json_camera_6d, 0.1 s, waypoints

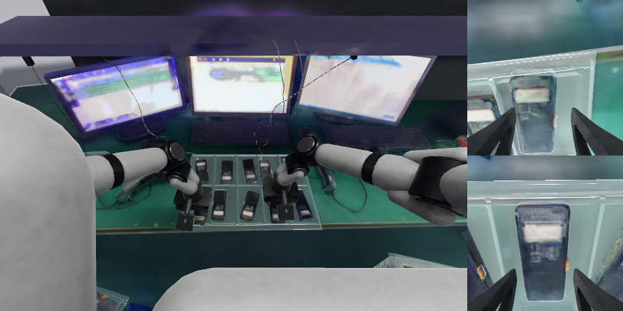R 141 155 759, 0 69 72, -100 0 -1, 51. L -119 176 732, -2 70 71, -99 -9 6, 50. Base. Camera 693, 0 -70 -72
{"right": {"position": [0.141, 0.155, 0.759], "rotation": [0.008, 0.723, -0.691, -1.000, 0.004, -0.008], "gripper": 0.051}, "left": {"position": [-0.119, 0.176, 0.732], "rotation": [-0.101, 0.709, -0.697, -0.995, -0.088, 0.055], "gripper": 0.050}, "base": [0.000, 0.000, 0.000]}

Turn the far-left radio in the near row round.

{"right": {"position": [0.142, 0.156, 0.759], "rotation": [0.008, 0.723, -0.691, -1.000, 0.005, -0.006], "gripper": 0.051}, "left": {"position": [-0.118, 0.176, 0.734], "rotation": [-0.102, 0.711, -0.696, -0.995, -0.084, 0.060], "gripper": 0.051}, "base": [0.000, 0.000, 0.000]}
